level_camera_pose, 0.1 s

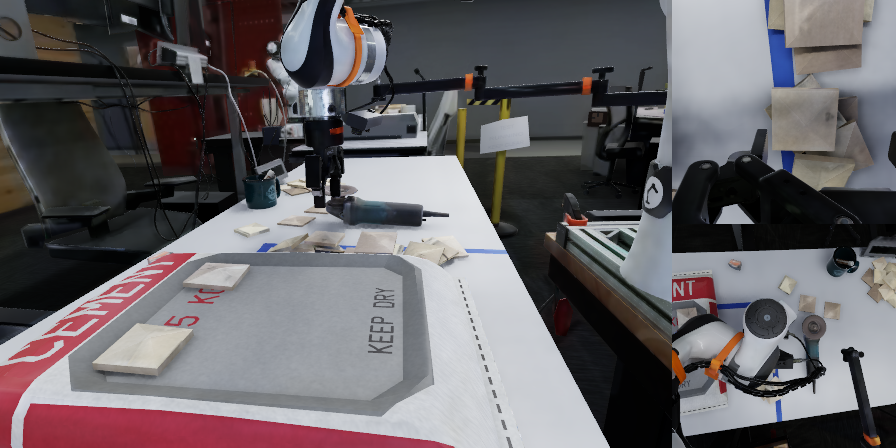R -27 201 757, 0 100 0, -32 0 -95, 89. Camera 310, -2 31 95, 100 6 0
R493550439500600500468500405089

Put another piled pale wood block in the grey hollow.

R491552442496600500469499405089
